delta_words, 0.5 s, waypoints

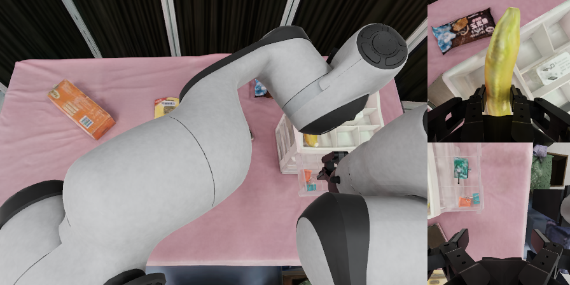R 218 539 93, 2 100 0, 1 0 -100, 85. L 259 610 324, 11 97 21, 88 1 -48, 31. Camera 849, 0 93 37, 100 0 0

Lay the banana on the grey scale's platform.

L left 24 up 54 away 7 tipnear 1 ccw 1 tipleft 2 close 30
